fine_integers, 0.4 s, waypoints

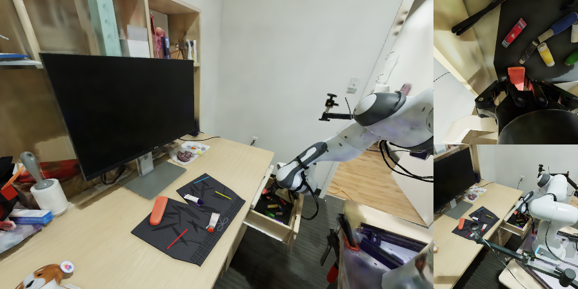R 447 -443 -175, 45 -5 -89, -4 100 -7, 41. Camera 277 390 526, 49 -75 -45, -82 -57 6
44733,-44291,-17457,-770,26784,-854,4054

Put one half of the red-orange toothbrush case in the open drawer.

45021,-44030,-17980,-1181,26701,-1001,130
